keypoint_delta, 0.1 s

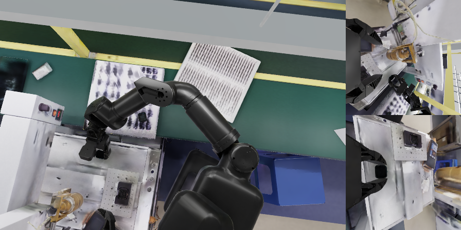R -336 1134 -15, -14 83 -54, -97 0 24, 46. L -309 950 -244, -62 60 50, 62 -2 79, 94. Camera 1158, 0 99 15, 100 0 0

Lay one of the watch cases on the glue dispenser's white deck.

R501515500483500505517500496
